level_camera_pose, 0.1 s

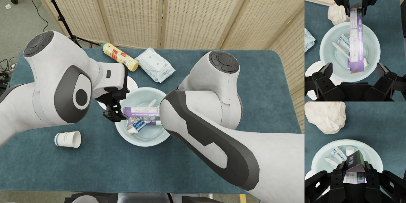R 86 659 227, -21 98 -2, -2 -2 -100, 35. L -83 589 232, 38 93 0, -2 0 -100, 85. Camera 860, 1 93 38, 100 -1 0
R522665307479598498498498400035 L479647308538593500498500400085

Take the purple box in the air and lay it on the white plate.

R521665308478598501496500400035
